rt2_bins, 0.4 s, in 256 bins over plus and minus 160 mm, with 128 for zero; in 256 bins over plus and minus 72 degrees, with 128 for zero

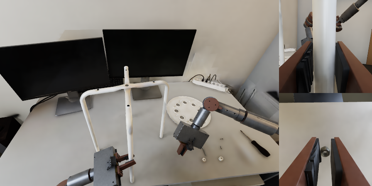R 458 -222 90, -46 41 -79, 16 91 38, 10. L 366 23 225, 26 -93 27, -97 -25 7, 19. Base. Head 0 42. Camera 152 -2 761, 75 -1 -67, 0 -100 1

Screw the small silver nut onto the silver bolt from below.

0 101 139 179 176 134 140 229 128 128 128 128 128 128 255 128 128 128 128 128
